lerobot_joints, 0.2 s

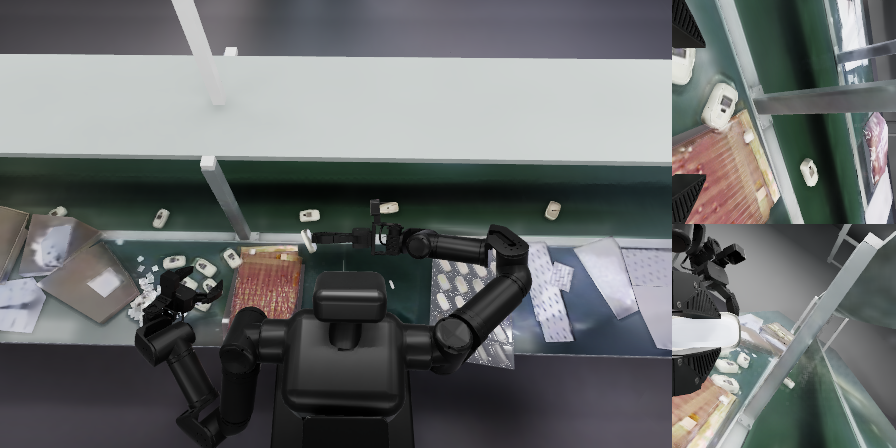R joints 100 -128 -71 -116 -120 1 24, 371 95 218, 4 99 -11, 57 -11 -81, 27. L joints 34 10 61 -134 5 37 -74, 275 449 129, 75 -31 -58, -40 -92 -2, 108. Camera -163 8 1363, 45 2 -89, 2 -100 -1
{"right_j1.pos": 99.6, "right_j2.pos": -128.0, "right_j3.pos": -70.8, "right_j4.pos": -115.8, "right_j5.pos": -120.0, "right_j6.pos": 0.5, "right_j7.pos": 24.0, "right_grip.pos": 25, "left_j1.pos": 34.1, "left_j2.pos": 10.2, "left_j3.pos": 61.0, "left_j4.pos": -133.6, "left_j5.pos": 5.2, "left_j6.pos": 36.8, "left_j7.pos": -74.3, "left_grip.pos": 100}

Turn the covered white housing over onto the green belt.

{"right_j1.pos": 101.5, "right_j2.pos": -121.6, "right_j3.pos": -68.4, "right_j4.pos": -119.8, "right_j5.pos": -124.2, "right_j6.pos": -9.3, "right_j7.pos": 28.9, "right_grip.pos": 0, "left_j1.pos": 34.1, "left_j2.pos": 10.2, "left_j3.pos": 61.0, "left_j4.pos": -133.6, "left_j5.pos": 5.2, "left_j6.pos": 36.8, "left_j7.pos": -74.3, "left_grip.pos": 100}
